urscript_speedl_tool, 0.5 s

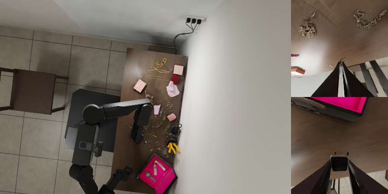R -103 1932 -668, 8 100 -3, -38 0 -92, 38. L -52 1936 -347, -25 94 22, -68 0 -74, 6. Camera 2003, 2 100 -3, 100 -2 0

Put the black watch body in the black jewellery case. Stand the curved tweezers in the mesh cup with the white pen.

speedl(in_tool([0.037, -0.012, -0.018, 0.01, 0.01, 0.08]), a=5) # right
rq_move(169) # right
speedl(in_tool([0.018, -0.034, -0.074, 0.02, 0.32, 0.01]), a=5) # left
rq_move(251) # left
